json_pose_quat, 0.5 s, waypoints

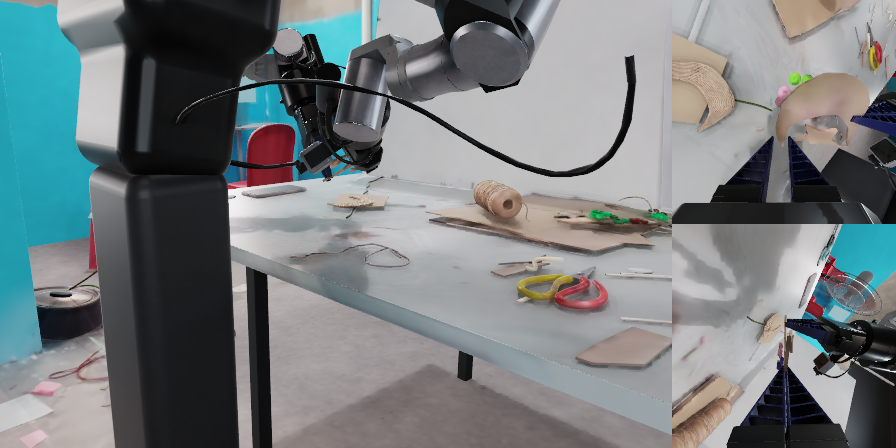R 347 35 142, 52 73 -44, -19 60 78, 3. L 367 127 90, -1 -54 -84, -49 -73 48, 24. Camera -375 -754 248, 64 74 -22, 76 -65 0
{"right": {"position": [0.347, 0.035, 0.142], "rotation": [0.286, 0.041, 0.846, 0.447], "gripper": 0.003}, "left": {"position": [0.367, 0.127, 0.090], "rotation": [0.275, 0.927, -0.244, 0.069], "gripper": 0.024}}

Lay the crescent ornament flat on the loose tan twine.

{"right": {"rotation": [0.287, 0.041, 0.846, 0.448], "gripper": 0.000}, "left": {"position": [0.366, 0.141, 0.113], "rotation": [0.276, 0.927, -0.243, 0.067], "gripper": 0.025}}
